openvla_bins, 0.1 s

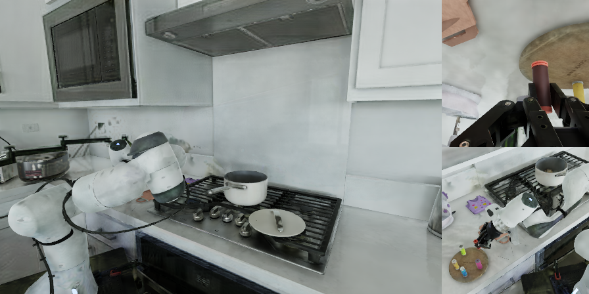R -522 193 1231, -22 60 77, -90 17 -39, 19. Camera 465, -1 -99 -17

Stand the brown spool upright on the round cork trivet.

126 129 128 128 128 132 0
